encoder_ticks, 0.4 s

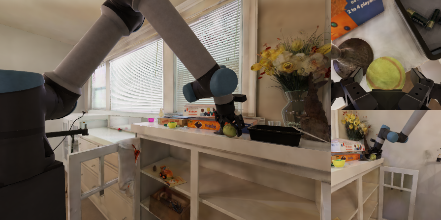R joints -233 -53 101 -160 -79 -6, 570 -451 28, 38 -18 -91, -68 -72 -14, 85. Camera -119 -448 148, 90 44 -3, 44 -90 -1
-601,1443,3196,223,1148,1984,85

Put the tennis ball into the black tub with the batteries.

-598,1444,3196,221,1148,1984,85
